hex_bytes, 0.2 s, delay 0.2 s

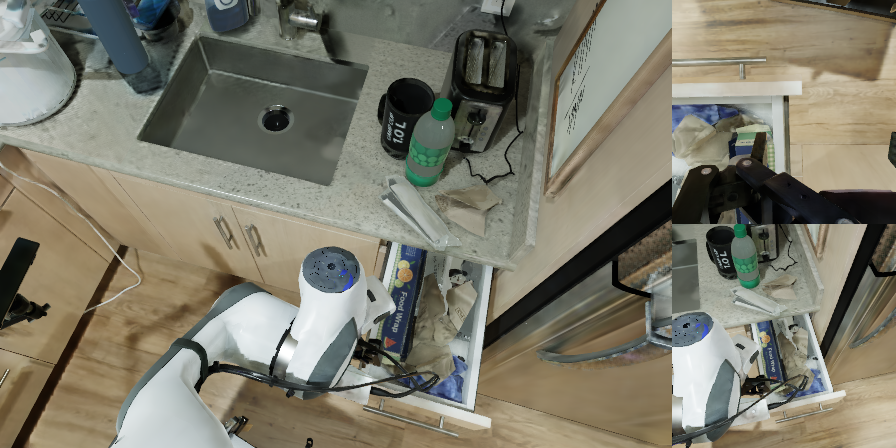R 9 849 151, 5 99 -13, -95 8 29, 88. Camera 942, 0 90 44, 100 0 0

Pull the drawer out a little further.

7C664A9807AA7997F9000
